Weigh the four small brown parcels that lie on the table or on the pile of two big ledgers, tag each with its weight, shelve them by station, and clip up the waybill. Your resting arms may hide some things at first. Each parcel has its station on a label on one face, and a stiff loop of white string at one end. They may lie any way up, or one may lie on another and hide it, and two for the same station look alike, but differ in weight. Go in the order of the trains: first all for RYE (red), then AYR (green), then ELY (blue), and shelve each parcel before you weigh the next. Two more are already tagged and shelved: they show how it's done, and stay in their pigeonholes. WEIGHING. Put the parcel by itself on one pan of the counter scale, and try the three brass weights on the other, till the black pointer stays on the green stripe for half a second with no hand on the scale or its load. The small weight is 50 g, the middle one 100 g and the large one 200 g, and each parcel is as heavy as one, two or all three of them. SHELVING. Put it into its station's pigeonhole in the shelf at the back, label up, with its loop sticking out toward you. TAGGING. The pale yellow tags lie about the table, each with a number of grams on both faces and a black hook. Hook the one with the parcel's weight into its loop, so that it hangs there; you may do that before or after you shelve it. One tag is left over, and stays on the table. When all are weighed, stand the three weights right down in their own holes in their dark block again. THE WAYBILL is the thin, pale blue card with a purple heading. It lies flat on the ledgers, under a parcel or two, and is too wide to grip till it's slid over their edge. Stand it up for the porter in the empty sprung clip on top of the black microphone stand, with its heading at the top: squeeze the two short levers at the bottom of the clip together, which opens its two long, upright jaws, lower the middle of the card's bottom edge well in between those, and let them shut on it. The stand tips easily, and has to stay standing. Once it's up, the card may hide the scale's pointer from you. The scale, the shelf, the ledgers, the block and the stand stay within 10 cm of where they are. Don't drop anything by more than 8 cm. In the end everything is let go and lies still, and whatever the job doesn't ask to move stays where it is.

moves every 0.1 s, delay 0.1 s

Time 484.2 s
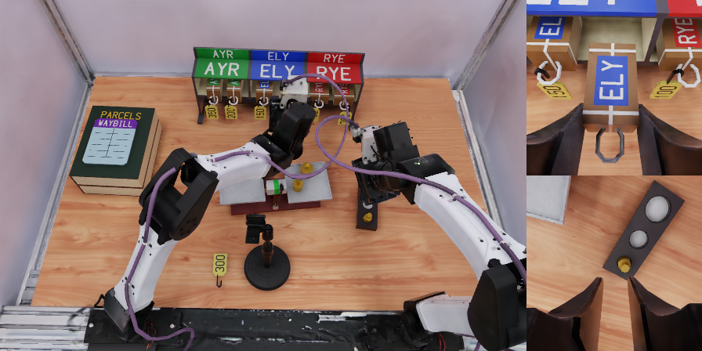C560 R557711360482587546594500535025 L514708419505528596600499495045

L501497503
hold
L500503499
L500503499
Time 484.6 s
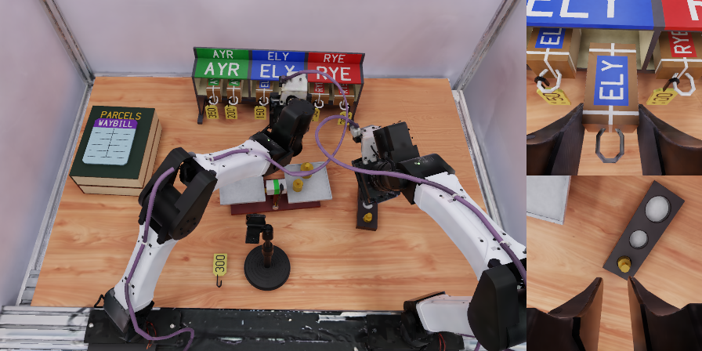C560 R557711360482587546594500535025 L514706420506527596600497495045

L500503499
L500503499
L500503499
L500502499
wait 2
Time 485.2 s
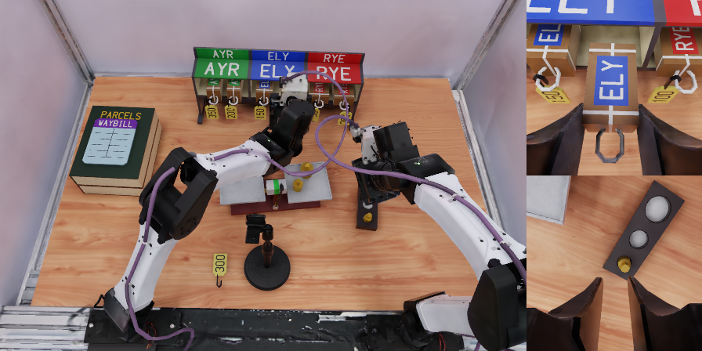C560 R557711360482587546594500535025 L514707420506528596600498495045

hold
L499500501501499500490
L499501503
L498503506
L498503509501498501490
L498502513
L498500517
L497502521501499501490
